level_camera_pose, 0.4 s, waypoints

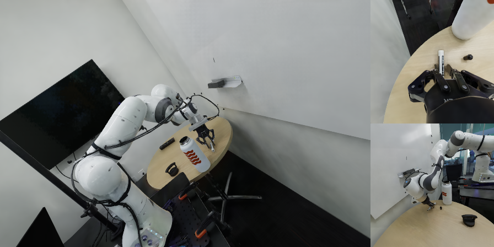R -207 637 1019, 2 90 -44, -100 0 -5, 36. Camera 654, -23 36 90, 84 54 0
R448659505502590456400500495036

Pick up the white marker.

R449660505502590457400500496037
